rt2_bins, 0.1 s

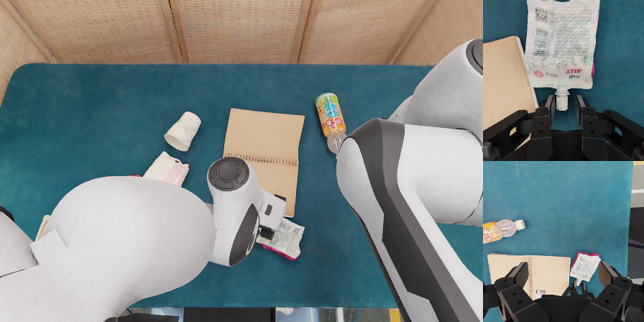R 380 -235 294, 0 0 -100, -100 0 0, 85. L 323 -32 28, -7 -17 -98, -95 30 1, 27. Camera 169 -10 868, 36 2 -93, 8 -100 1

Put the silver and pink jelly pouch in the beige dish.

0 128 128 128 128 128 128 0 128 128 127 128 128 128 174
